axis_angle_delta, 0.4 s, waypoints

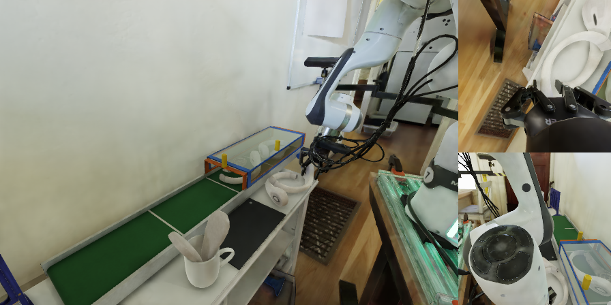R 298 -322 30, 20 17 -96, 95 20 24, 53. Camera 318 571 514, 33 -85 -42, -93 -36 0

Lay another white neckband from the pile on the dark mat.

position: -0.1 0.2 -0.6; rotation: 0.59 -0.27 0.76 0.7; gripper: 0.9
